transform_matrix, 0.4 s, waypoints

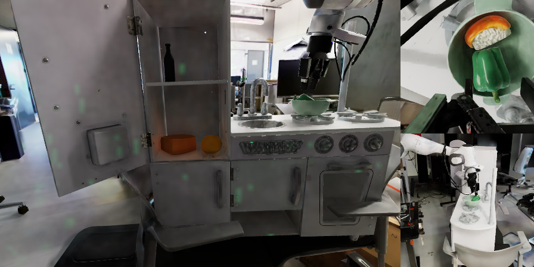R 770 -186 120, 17 5 -98, -25 97 0, 56. Camera 216 402 145, 92 -30 -24, -31 -95 -4
matrix: -0.952 -0.251 0.174 0.770 -0.247 0.968 0.048 -0.186 -0.181 0.003 -0.984 0.120; gripper: 0.056

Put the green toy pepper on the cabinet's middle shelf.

matrix: -0.954 -0.252 0.163 0.773 -0.248 0.968 0.042 -0.185 -0.168 -0.001 -0.986 0.061
